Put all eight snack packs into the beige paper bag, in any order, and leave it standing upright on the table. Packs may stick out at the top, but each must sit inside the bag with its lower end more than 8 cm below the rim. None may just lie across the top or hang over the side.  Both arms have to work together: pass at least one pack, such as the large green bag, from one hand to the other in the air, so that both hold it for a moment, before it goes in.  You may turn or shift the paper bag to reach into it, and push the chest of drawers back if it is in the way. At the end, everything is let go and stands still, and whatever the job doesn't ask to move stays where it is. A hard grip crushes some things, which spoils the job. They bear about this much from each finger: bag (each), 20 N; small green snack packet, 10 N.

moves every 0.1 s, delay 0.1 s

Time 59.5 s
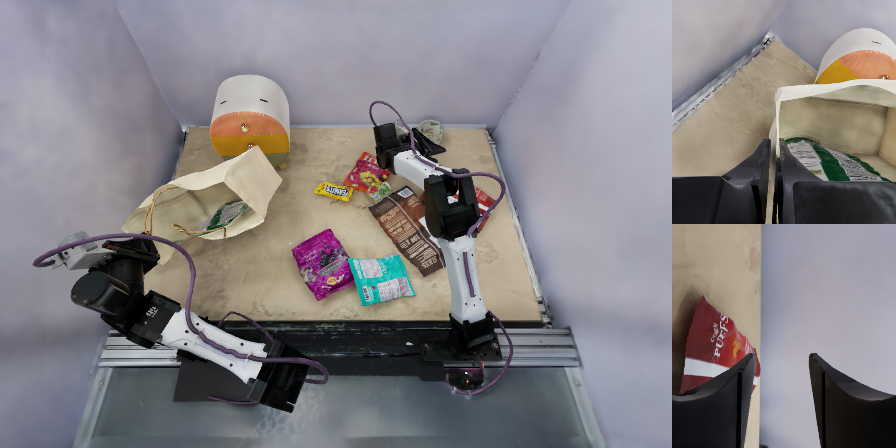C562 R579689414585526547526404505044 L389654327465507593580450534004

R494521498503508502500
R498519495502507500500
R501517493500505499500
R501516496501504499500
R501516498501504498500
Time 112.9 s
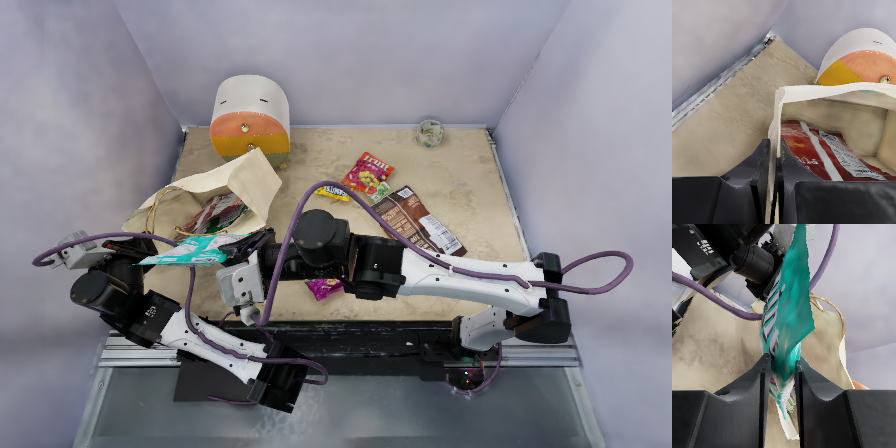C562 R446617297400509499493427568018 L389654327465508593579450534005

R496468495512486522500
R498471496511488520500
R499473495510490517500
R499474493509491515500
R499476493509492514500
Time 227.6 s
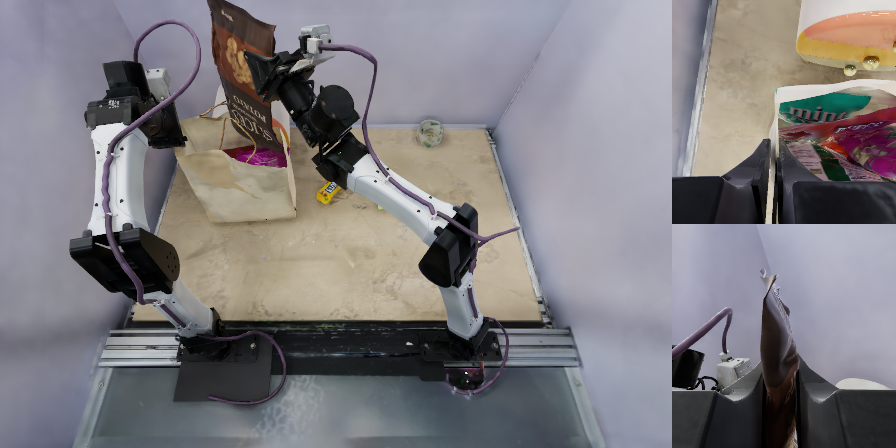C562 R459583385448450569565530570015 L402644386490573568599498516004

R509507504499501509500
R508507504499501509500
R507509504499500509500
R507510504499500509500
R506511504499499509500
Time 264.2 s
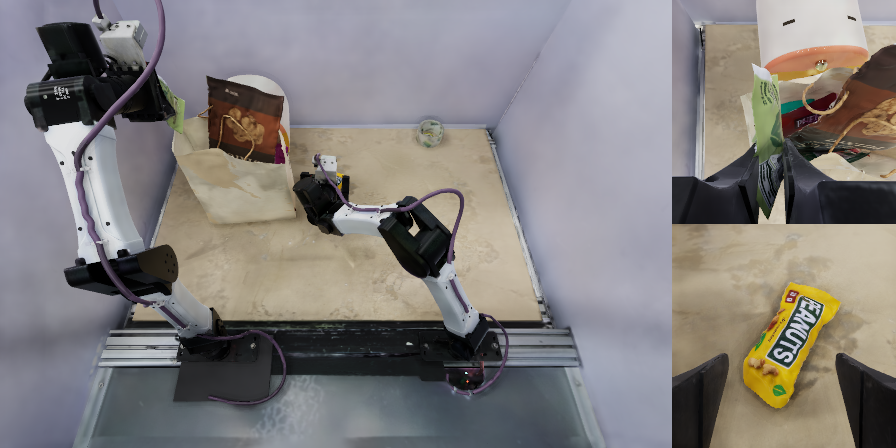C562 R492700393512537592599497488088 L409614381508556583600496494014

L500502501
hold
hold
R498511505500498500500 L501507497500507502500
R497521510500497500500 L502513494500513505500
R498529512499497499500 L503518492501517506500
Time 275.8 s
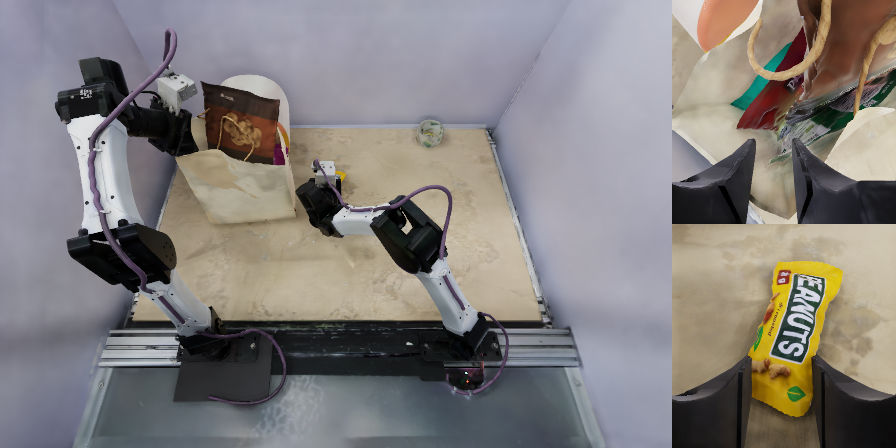C562 R493709394512542590599489492044 L411637378542567562583501444029

R491449508506501508500 L497451504518488485500
R487449512508501510500 L498455507517491488500
R484449515510501512500 L498457508517494491500
R483449516511501513500 L498461508516495493500
R483450516511501513500 L497463505516495494500
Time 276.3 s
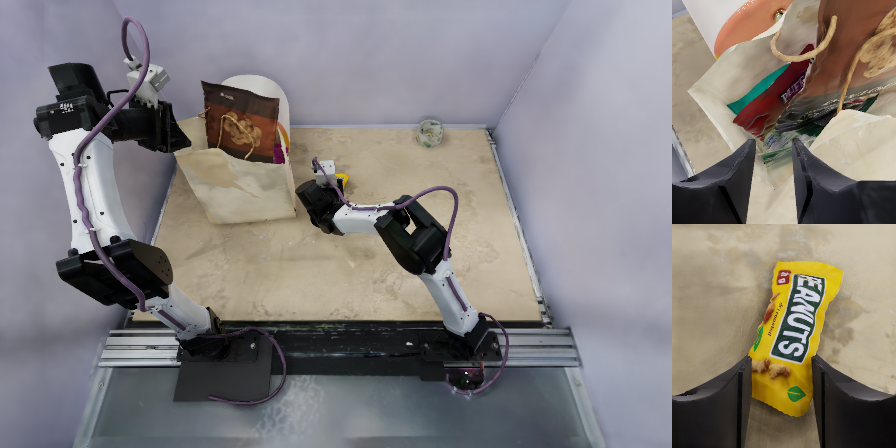C562 R495709392513545588599485493044 L411632377543558569588490454029

R483449516511501514500 L498463506516496497500
R483450516511501514500 L498464506515497499500
R484454514511501513500 L498465507515499501500
R489466511508501510500 L498468507514500502500
R494485506505501507500 L498470507514500503500
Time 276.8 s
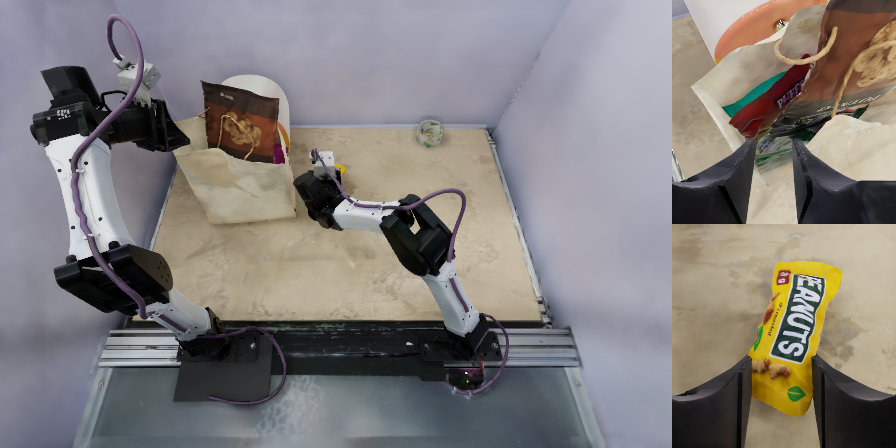C562 R491696396509539592600494492044 L411631377543554572589486457029

R499502502501501503500 L497470507513500503500
R501511499 L497472506513500503500
R502512499 L498478505510500503500
R502512499 L498484505508500503500
R502512498 L499491505504500502500
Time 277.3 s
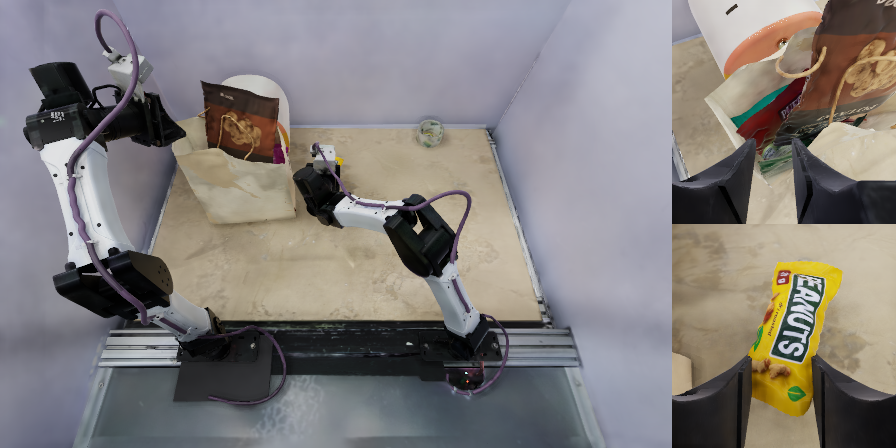C562 R490693397508537593600499491044 L410624377542547578590492456029

R502512498 L499497504
R502512498 L499500502
R502512498498500497500 L499501502
R503511498499500497500 L499503502
R502511498 L499504502
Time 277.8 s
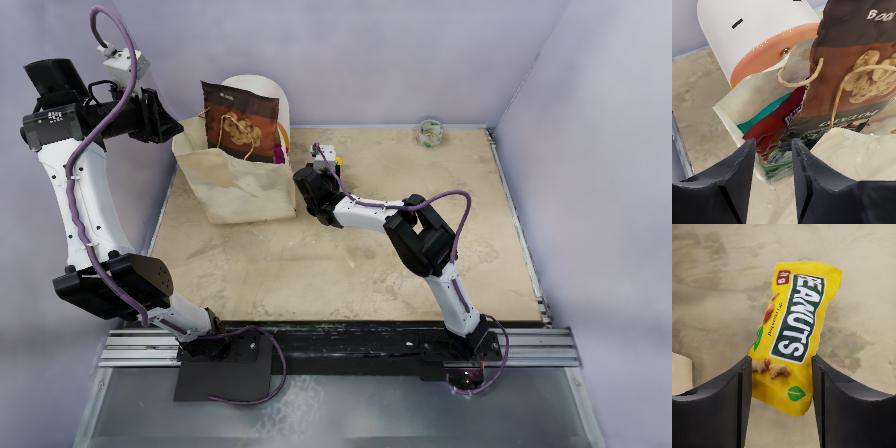C562 R490694397509537592600499491044 L410622378541545579590495456029

R502508499 L499506502
R502505499 L499506501
R502502499 L499506501
L499505501
L499504500
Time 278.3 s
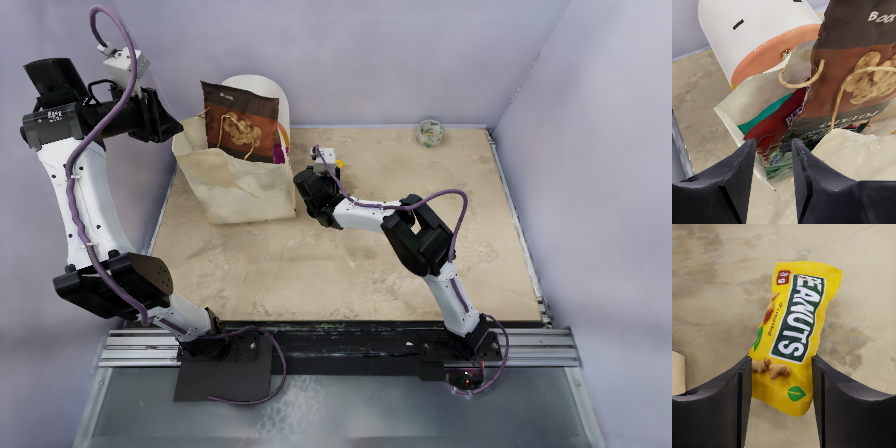C562 R490697396509538592600498491044 L410623379542546579590494456029

L499503499
R501498500 L500502499
R501498500
hold
hold
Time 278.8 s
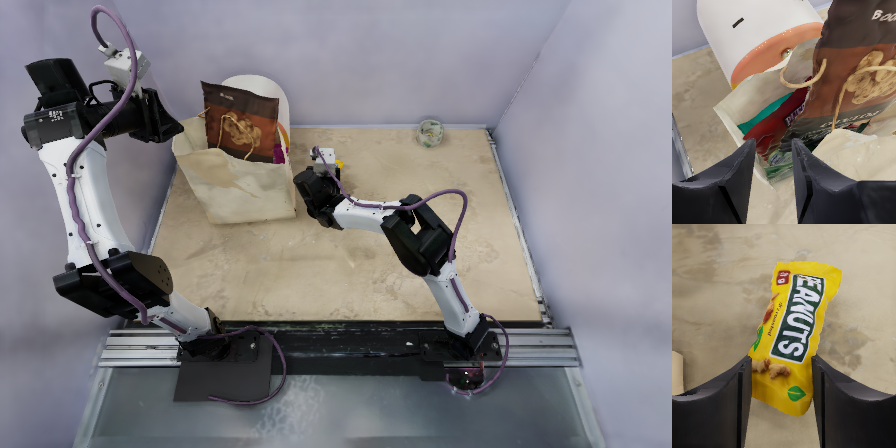C562 R490697396509538592600497492044 L410623379542546578590494456029

hold
R503486493498495500500 L505497490498500495500
R506473487496490500500 L512494480496500490500
R506464484495487500500 L516492476495500487500
R501447483496481503500 L528494471494501482500
R497441482496477504500 L538498467493502478500
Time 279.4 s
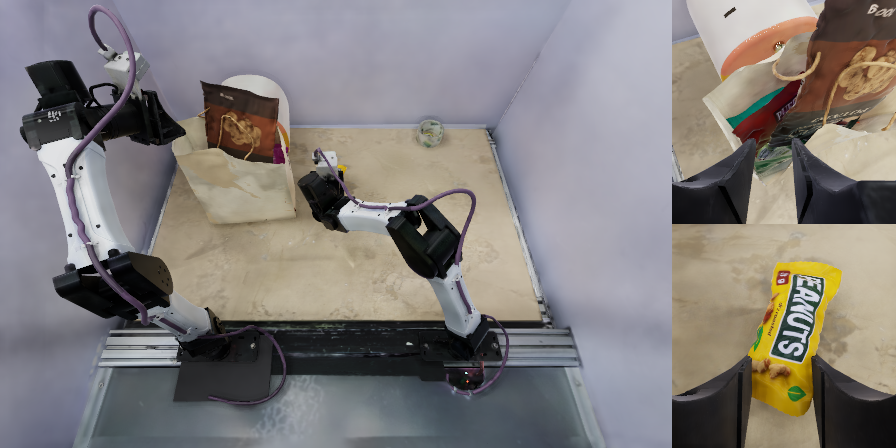C562 R493694392504542591600493499044 L412623375544547577590484458029

R496457484496480503500 L535499473495502481500
R495468480494477501500 L538501476495502480500
R494476477493475500500 L541501480495503479500
R496484477493477499500 L537503483496503481500
R496475476494476500500 L538501481496503481522
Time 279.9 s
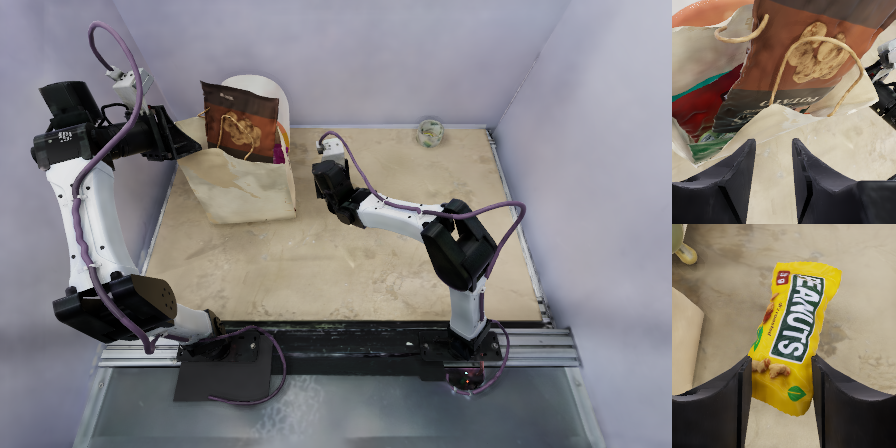C562 R493683386483547587597494522044 L423628365553545571584459463029

R495468475496475502500 L539499480497503480522
R495471476496477502500 L537499481497503482515
R497469473496476502500 L539498479497504481500
R496469472496474502500 L540497478497504480500
R497475472496476502500 L536499480497504481500
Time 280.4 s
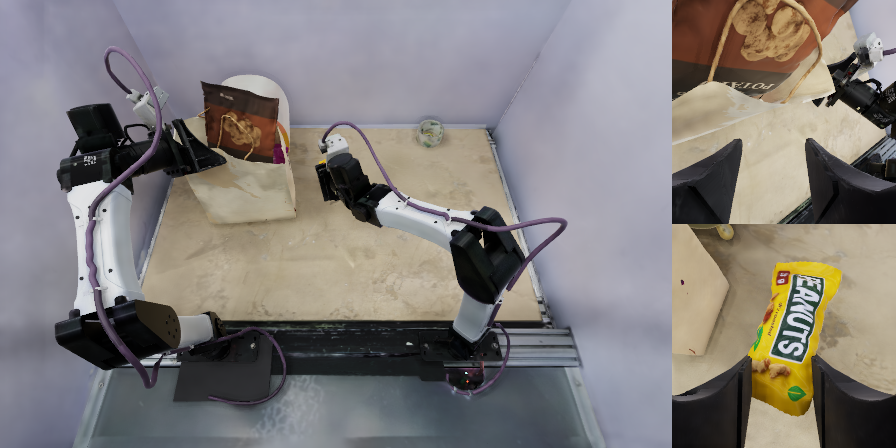C562 R493674379462551577589496546044 L437631357563539567572438468050

R499472469495475502500 L537499477495504480500
R499470466495473502500 L537497476495504479500
R499474468495476502500 L533498478496504482500
R500471465496474503500 L535499475495505481500
R501469461496472503500 L535498474494505480500
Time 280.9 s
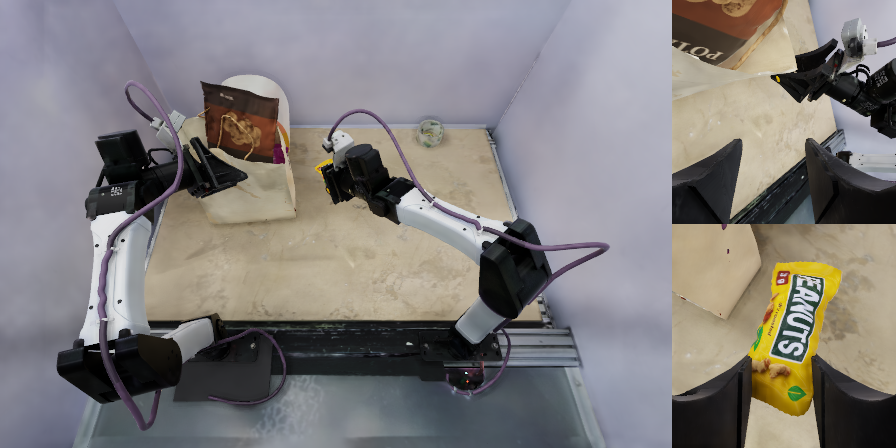C562 R495667372447553566578499563044 L447633349571532563559424473050

R500473465496476503500 L530500478495505482500
R501470462496474503500 L531501476493505481500
R501468458496471504500 L532500476492505480500
R500470464496475504500 L527500480494505483500
R500463462497473506500 L528500477493505481500
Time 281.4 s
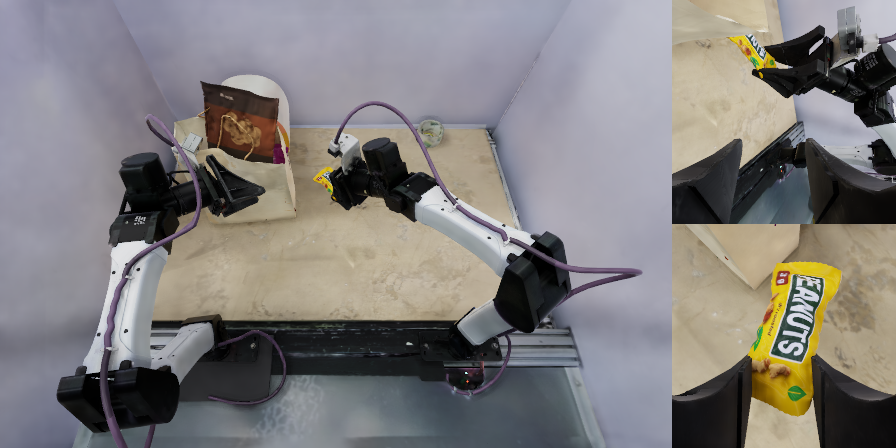C562 R498663360433558546558503581044 L459637340579523556538409484050

R499456458498471507500 L528499476493505480500
R500452452499467509500 L532503471490506477500
R503449447499465509500 L533501470489506475500
R503452446499465510500 L532496476491504476500
R502456448498467510500 L529494483493503478500
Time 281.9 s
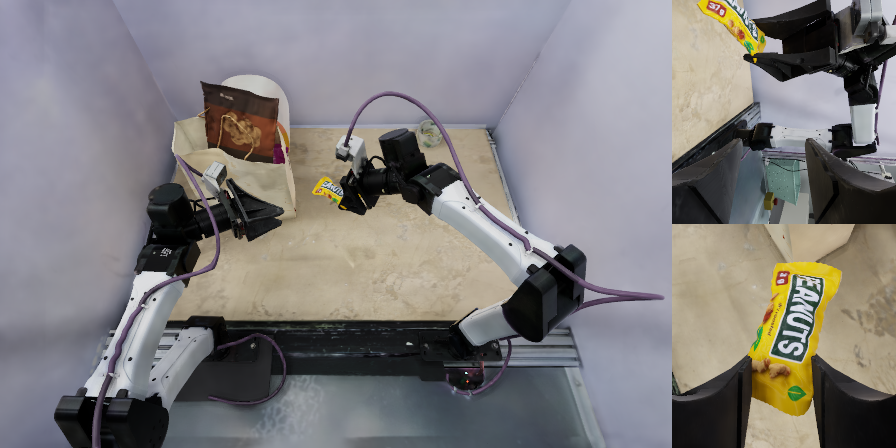C562 R500655349421556525534507594044 L470641329587512548516401496050

R502463451497471509500 L525491490495501481500
R502467456497475508500 L514490498498499486500
R502469460497479508500 L505490502500497491500
R502469465498482508500 L500491504503497494500
R501471469498484508500 L499495502503497497500
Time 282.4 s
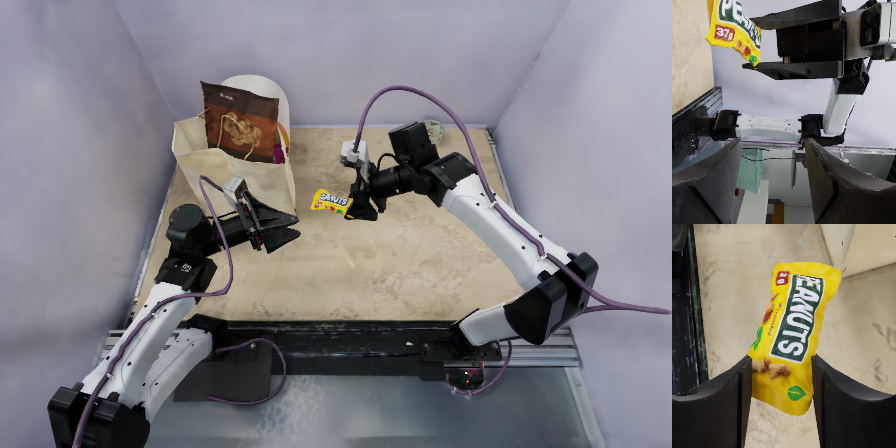C562 R501650339416554504512510599044 L476640326589502545501400503050

R501471472498486509500 L499498502502498498500
R501470474498487509500
R501471475498488509500
R501470475498488508500
R500472477498490508500
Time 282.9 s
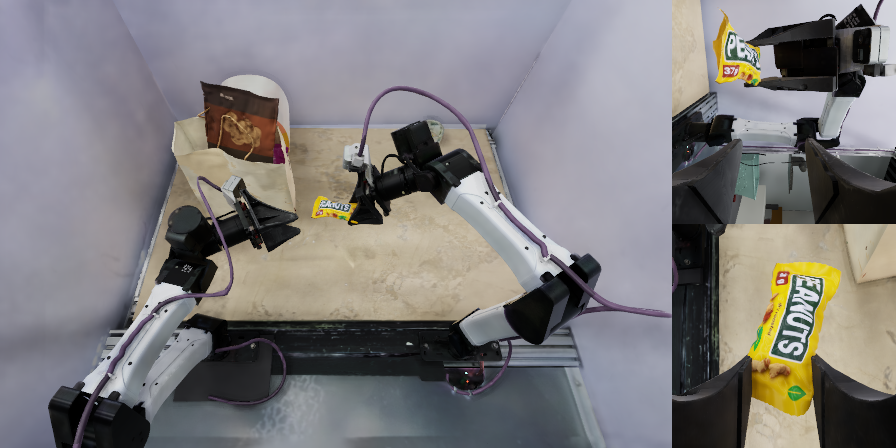C562 R502648335415553496503511599044 L476640326589500546500400502050

R499474480498491508500
R499477483497493507500
R499477484497494507500
R498477485498494507500
R498477486498494507500
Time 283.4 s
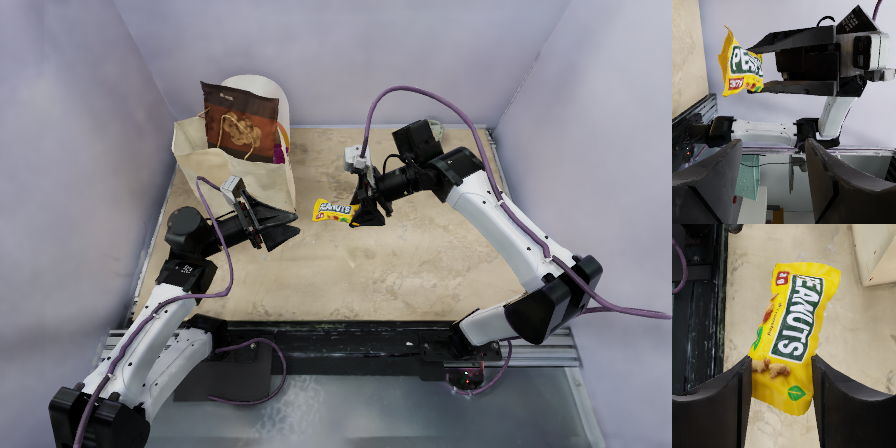C562 R502647333415552494500511599044 L476639326588500547499400501050

R498479487498495507500
R498484489498496506500
R499491491498497504500
R499495494498498502500
R499499498
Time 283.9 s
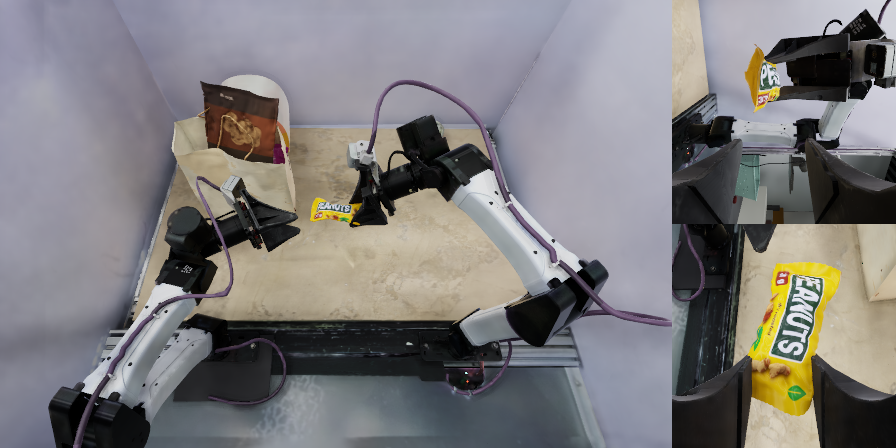C562 R502641330412547489494512599044 L476639326588500547499400501050

hold
R499502501
R500502502
R500502502
R500502502
R500502502
R500502502
R500502502
R500502502
R500502502
R500502502
R500502501
R500502502
R500502501
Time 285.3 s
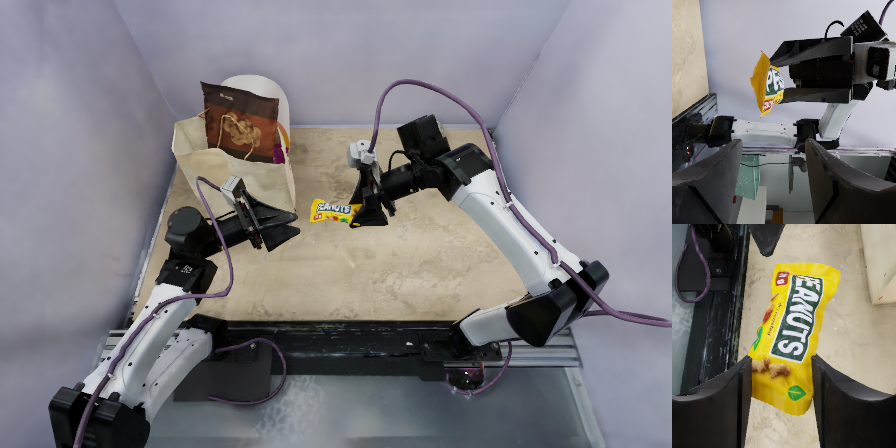C562 R502641330412546489494513599043 L476639326588500547499400501050

R500502501
R500502501
hold
L510502505499499499500
L521503510497499498500
L527504514496498497500
L525502518495497497500
L518496520497494496500
L510488514501494495500
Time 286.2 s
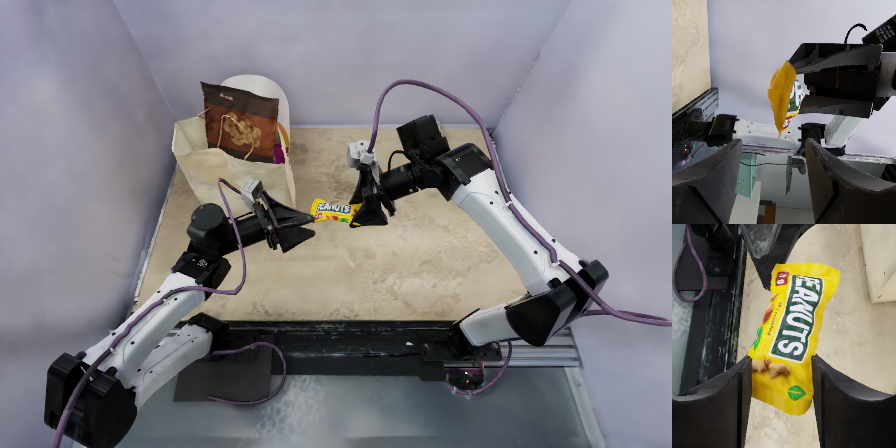C562 R502641330412547489494513599044 L486646329589506546501401511050

L508482512503495494500
L508481511503496494500
L509483510502498495500
L509484509502498495500
L509481509503498495500
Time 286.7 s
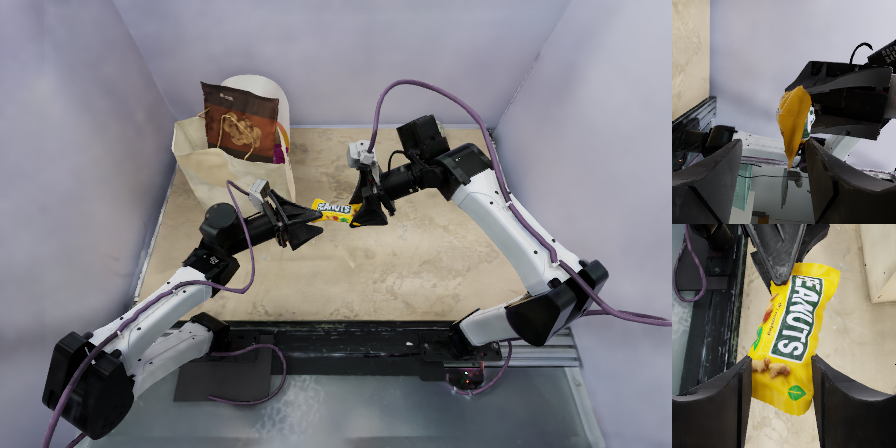C562 R502641330412547489495512599043 L489647331588506548500401512050

L509480509503498495500
L510480509502499495500
L507481508502499495500
R499499498 L504482506502499495500
R499499498 L502483505503499496500
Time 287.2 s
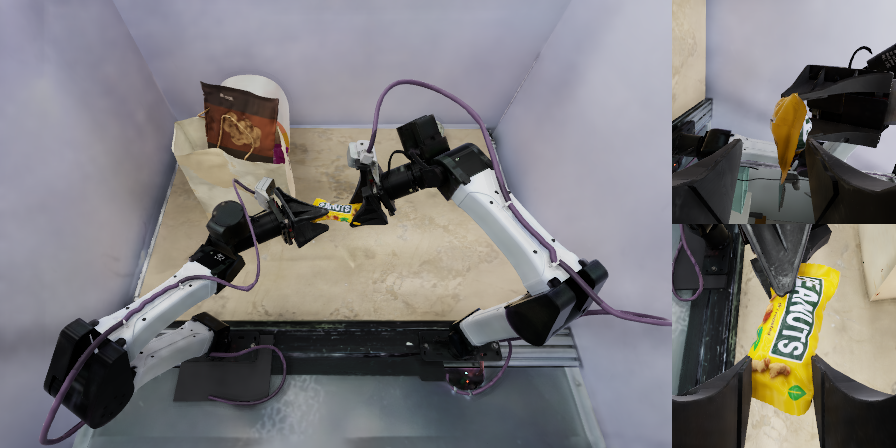C562 R502641330413548490495512599043 L491646333588505548499401513050

R499499498 L501483504503499496500
R499499499 L501483504503499496500
R499499498 L501483504503499496495
L501484503503499496495
L501486502503500497491
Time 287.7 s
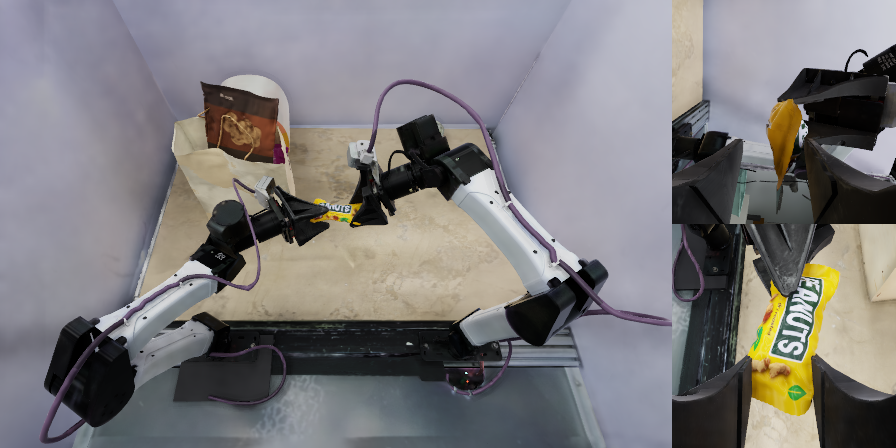C562 R502641330412547489495513599043 L492643334587502549496401511045

L501492500502500498492
L501496500501500499494
hold
hold
L500502500
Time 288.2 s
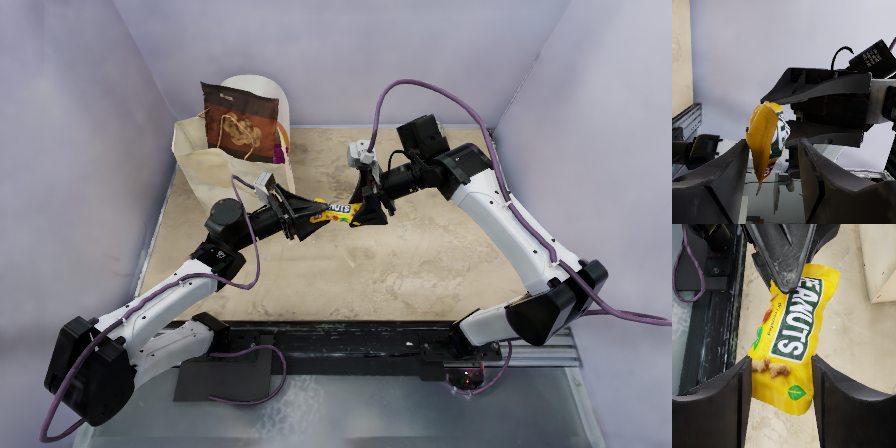C562 R502641330412547489494512599043 L492641334587500549494401510039

L500502500
L500502500499500501495
L500502500499500501495
L500502500499500501495
hold
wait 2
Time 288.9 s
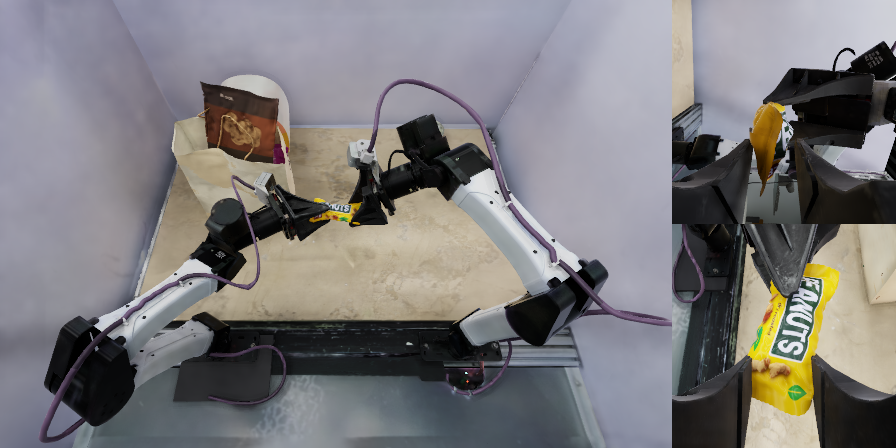C562 R502641330412546489494512599043 L492642334587501549495401510033

L500500499500500500495
L500500499500500500495
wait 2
L499498500
L499498500
L499498500501500500495
L499498500501500500495
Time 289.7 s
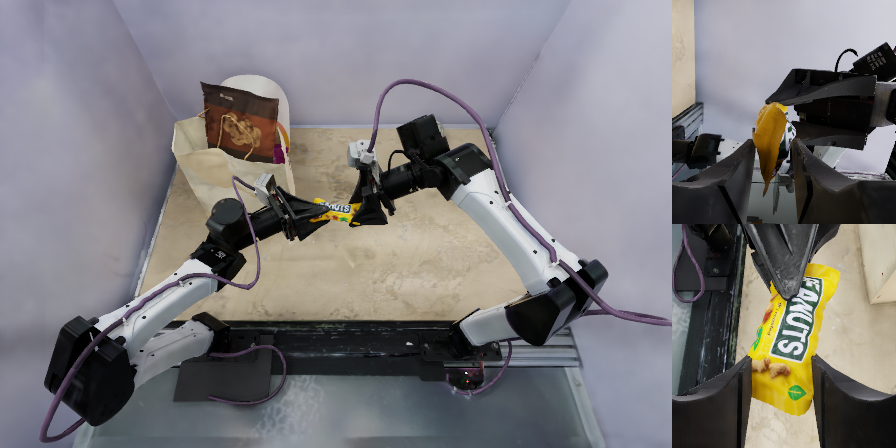C562 R502641330412546489494512599043 L492642334587502549496401511028

L499498500501500500495
L499497500
L499497500
L499497500
L499497500502500499495
L500497500502500499495
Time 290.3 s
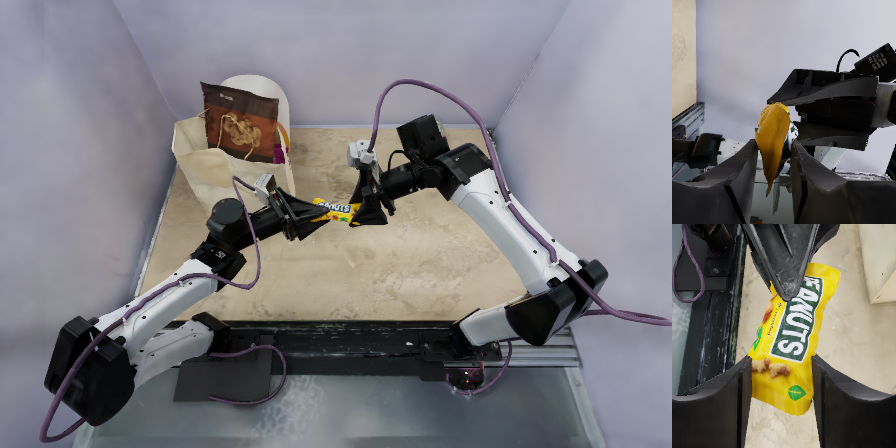C562 R502641330412546489494512599043 L492643334587502549496401512024

L500497500501500499495
L500497499501500499506
L500497500
L500497500
L500497500
L500497500
L500497500
L500497500
L500497500
L500498500
L500498500
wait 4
R500501500500500500540
R500501500500500500540
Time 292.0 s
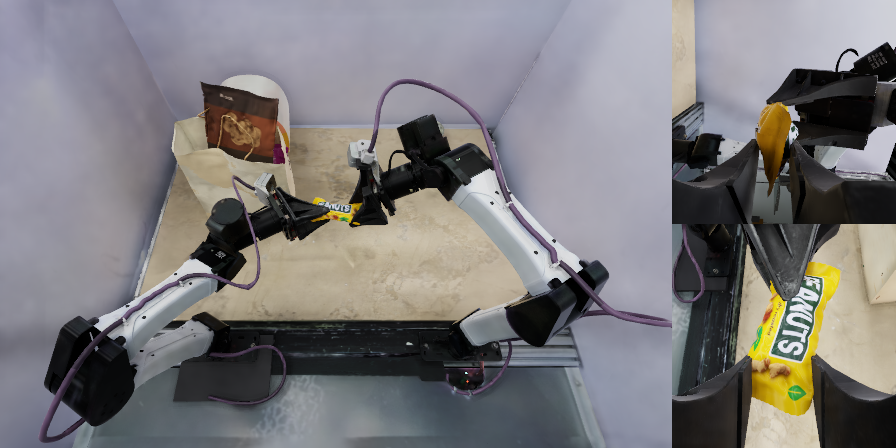C562 R502641330412547489495513599067 L492641334587500550494401509023

R500501501500500500534
R499497503502500501507 L500507500497500502500
R498495504503500502500 L500511500496500503500
R498495503503500502500 L500511501496500503500
R498496503503500502500 L500511500496500503500
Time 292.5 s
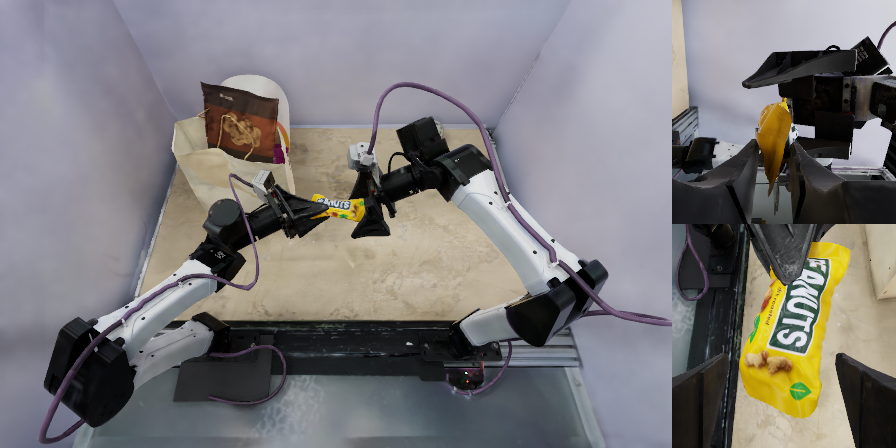C562 R502642329413547488495515599087 L492640334587498550493401507023

R498496503503500502500 L500510500496500503500
R498496503 L501508500497501502500
R499497502 L500505500
R513491502
R527485503
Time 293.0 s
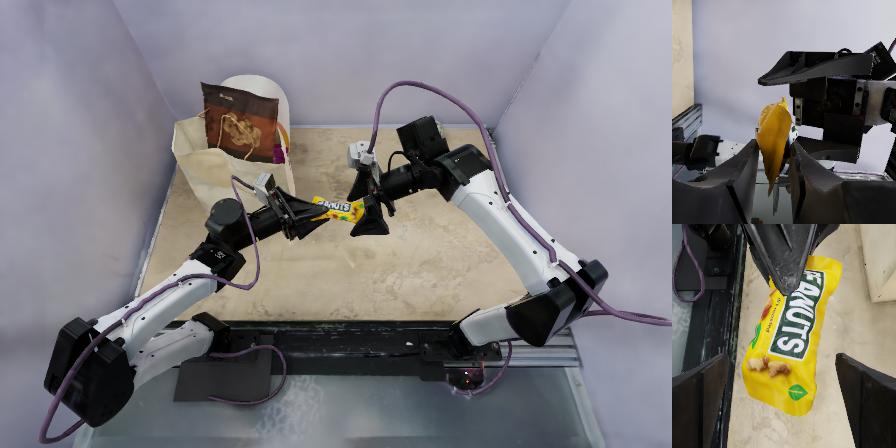C562 R502642330412547489495513599087 L492642334587501550495401511023

R529483502
R529479500501500500500 L492491506501499504500
R524484495500499499500 L483481513501497509500
R525487494499500498500 L474471519501495513500
R519491494 L479477512502497510500
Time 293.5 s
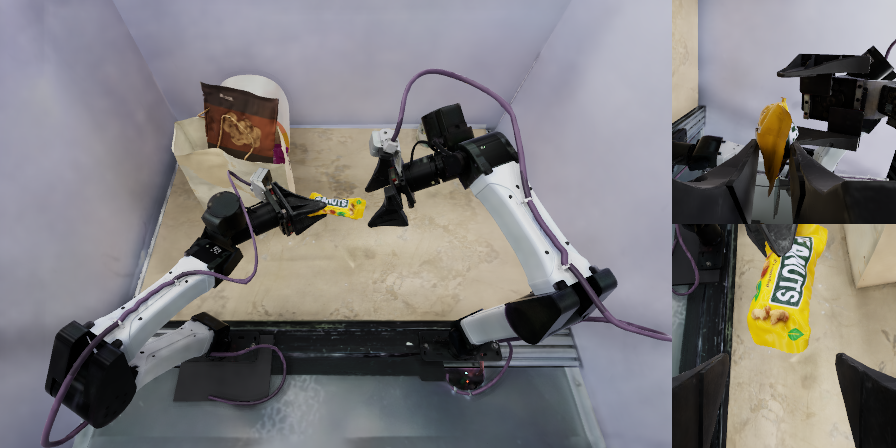C562 R513636333412548495501511599087 L488636339585505553499400510023

R515493495499503498500 L482485510500498512500
R511495494499506497500 L484495513496499515500
R512493496500510497500 L480489520496497518500
R512494497500510496500 L482490519497497515500
R512498500500512496500 L482493516497498515500
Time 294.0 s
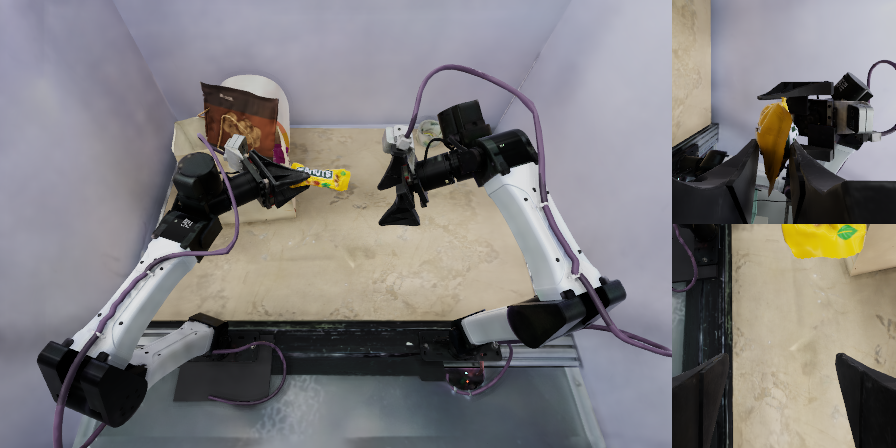C562 R518632332413550502508509599087 L480622346580513559512401505023

R511503504499514495500 L481497515495499515500
R512506506498516494500 L477491520496498516500
R510505507499513495500 L480492515497498513500
R510503507500514495500 L480492511498499512500
R511504507500514495500 L478493510498499512500
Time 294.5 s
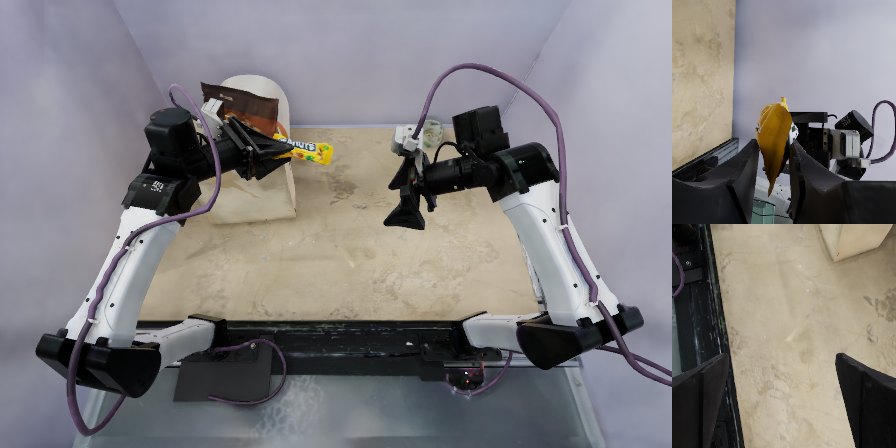C562 R521632332416553515522507597087 L473615353574524563527404505023

R513505506500516494500 L473486515499497513500
R511504506500513495500 L478490512499498511500
R511503506500514495500 L476492509501498511500
R511504507500515495500 L472495508501497512500
R511506507500517494500 L465491512503495513500
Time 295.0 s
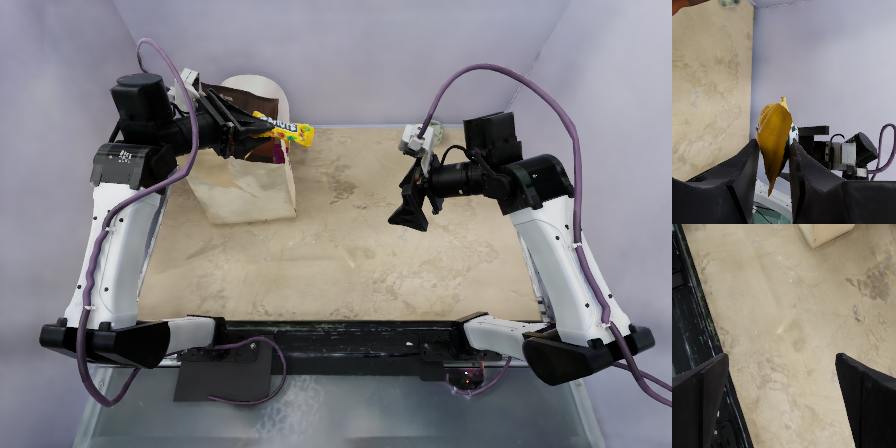C562 R525632333422556528537505593087 L463606359567530568538408503023

R509505506500513495500 L473494509503497510500
R510504506501515495500 L471499506504496511500
R512504508502517495500 L467503504505495512500
R512505507502517495500 L465501505507494511500
R509503507502513497500 L460501504510492513500
